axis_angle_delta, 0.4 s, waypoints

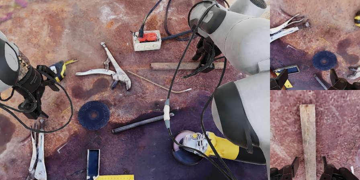R 657 -242 16, 2 30 -95, -100 7 0, 52. L 468 253 152, -10 -29 -95, 95 -31 -1, 88. Camera 72 33 968, 46 -3 -89, -8 -100 0

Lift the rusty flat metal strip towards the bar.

right position: 0.0 0.0 0.0; rotation: -0.01 -0.36 0.93 0.1; gripper: 1.3
left position: 0.0 0.0 0.0; rotation: 0.15 -0.99 -0.04 0.1; gripper: 8.8
